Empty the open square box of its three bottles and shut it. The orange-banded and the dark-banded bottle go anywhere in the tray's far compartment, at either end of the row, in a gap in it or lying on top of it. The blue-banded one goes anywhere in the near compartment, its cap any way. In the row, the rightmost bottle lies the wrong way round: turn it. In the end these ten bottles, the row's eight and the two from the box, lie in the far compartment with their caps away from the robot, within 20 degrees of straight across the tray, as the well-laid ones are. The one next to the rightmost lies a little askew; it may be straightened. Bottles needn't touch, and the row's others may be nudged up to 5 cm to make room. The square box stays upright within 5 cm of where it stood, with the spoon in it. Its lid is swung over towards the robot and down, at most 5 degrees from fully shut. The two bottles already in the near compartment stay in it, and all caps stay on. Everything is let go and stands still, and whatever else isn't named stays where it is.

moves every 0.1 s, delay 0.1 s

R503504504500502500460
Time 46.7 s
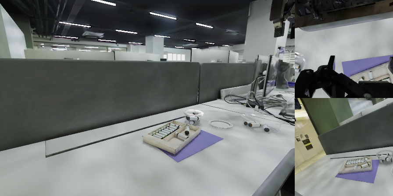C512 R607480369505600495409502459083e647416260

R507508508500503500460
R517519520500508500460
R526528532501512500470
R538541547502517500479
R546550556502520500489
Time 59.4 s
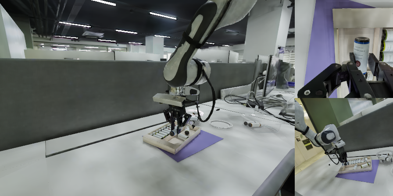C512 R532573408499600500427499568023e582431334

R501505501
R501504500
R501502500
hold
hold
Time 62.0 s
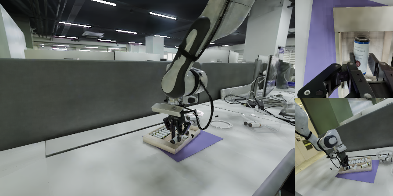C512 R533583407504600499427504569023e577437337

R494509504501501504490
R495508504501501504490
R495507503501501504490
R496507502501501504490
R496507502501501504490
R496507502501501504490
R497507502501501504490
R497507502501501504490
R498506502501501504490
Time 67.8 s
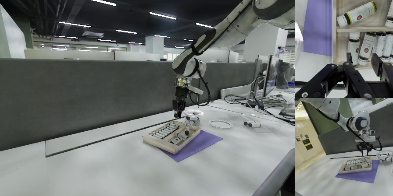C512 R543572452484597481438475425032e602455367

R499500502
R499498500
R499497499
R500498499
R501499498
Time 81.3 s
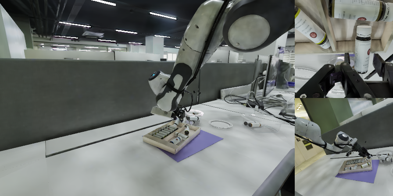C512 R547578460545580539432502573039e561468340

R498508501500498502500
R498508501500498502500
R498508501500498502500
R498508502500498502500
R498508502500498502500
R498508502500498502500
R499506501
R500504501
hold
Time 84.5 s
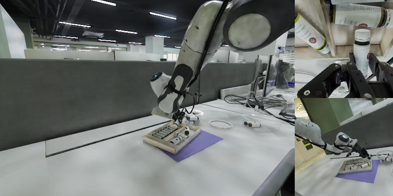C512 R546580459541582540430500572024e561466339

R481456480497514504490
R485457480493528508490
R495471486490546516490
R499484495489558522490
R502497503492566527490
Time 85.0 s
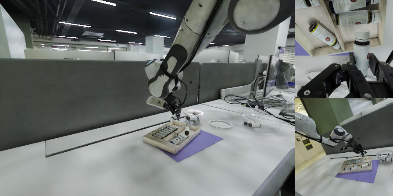C512 R542567450541589519459500591024e564460339

R504503508495570529490
R503506509501570528490
R500507505504569527490
R496510499506559522490
R494512496507549518490
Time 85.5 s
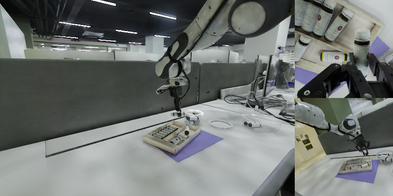C512 R546570454508600496546500589024e573459350

R493515493505533511490
R494516493503521507490
R494513495502512504490
R494509498502508502490
R494504500502506502490
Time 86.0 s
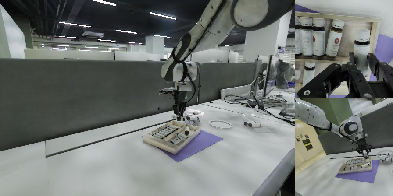C512 R546575452501600498562501578024e574457350

R494500502502505501490
R494499502501504501490
R494498502501504501490
R495498502501504501490
R495498503501503501490
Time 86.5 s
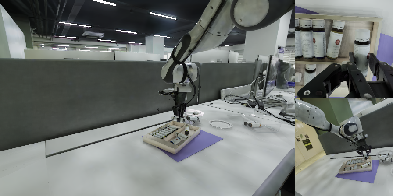C512 R546576452501600499564501576024e574457350

R496499502
R497499501
R498500501
hold
hold
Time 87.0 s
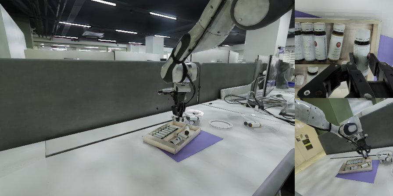C512 R544575452500600499566501575024e573457350

hold
R498505505
R497510510
R496518511
R498526512
R500530510
R501531509
R501527508
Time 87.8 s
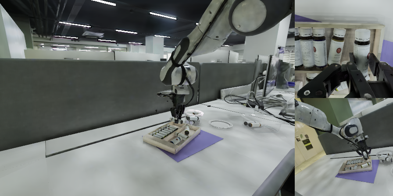C512 R543581453499600499566501575024e573460351

R500523508
R500518508
R500518508
R501517507
R502517506
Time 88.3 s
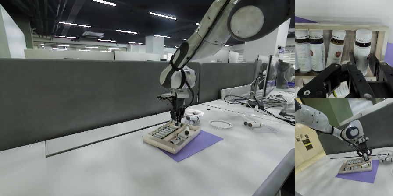C512 R543583453499600498566502575024e573463352

R503516505
R503515504
R504515502
R505515501
R505514501
R505514501
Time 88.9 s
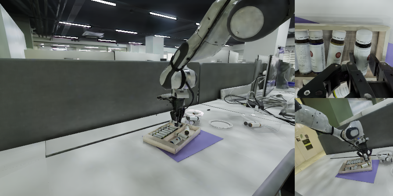C512 R543584453499600499566502575024e573463352

R505513501
R505513501
R505513501
R505512501
R505510501
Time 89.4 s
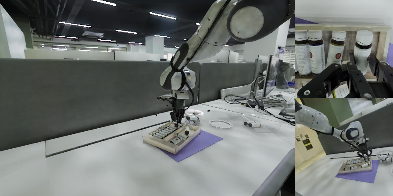C512 R543585453499600499566501575024e573463352

R505507501
R505507501
R505507501
R505507501
R505507501
R505507501
R505507501
R505507501
R505507501
R505507501
R506504500
R508500498
R509498497
R510496496
R510497496
R510497496
R509499496
R508502497
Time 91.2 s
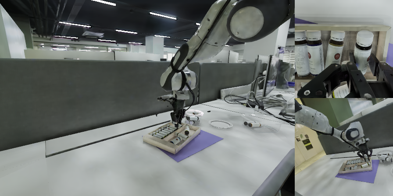C512 R544585453499600500566501575023e573463352

R507503497
R507505497
R507505497
R507504497
R507504497
R507504497
R507504497
R507504497
R507504497
R507504497
R507504497
R507504497
R507504497
R507504497
R507504497
R506499497
R505494497
R505494497
R505494497
R505494497
R505495497
R504496497
R504498497
R503500497
R502502498
R502502498
R502502498
R502502498
R502502498
R502502498
R502502498
R502502498
R502502498
R502501498
R502501498
R502501498
R502501498
R502501498
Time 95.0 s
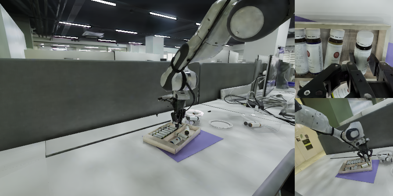C512 R544585453499600500566501576023e573463352

R502501498500500500514
R502501498500500500509
R502501498500500500509
R498498501
R492494505
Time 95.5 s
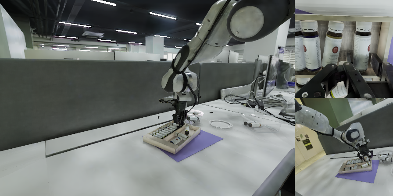C512 R547588451501600498566501575032e573463352

R490492506
R491492506
R493493506
R496495504
R498498502
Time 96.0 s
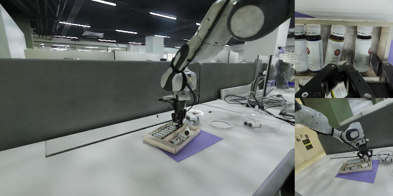C512 R545586452500600500565500576032e573463352

hold
hold
hold
hold
hold
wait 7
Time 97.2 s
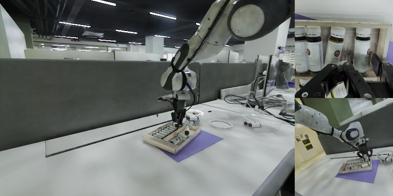C512 R545585452499600500565501576032e573461351

hold
R501495499
R502489497
R501470498
R501452498
R508433498500499499500
R515422494499497498500
R542435488499492496500
R565453483500487495500
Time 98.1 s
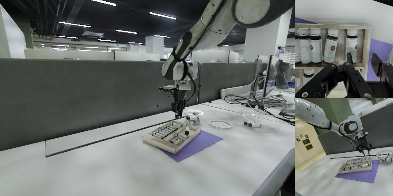C512 R546567457498600504565498576032e576453349

R586476479500483494500
R595490479502480494500
R596496480504479494500
R595497480505478495500
R593495481505478496500
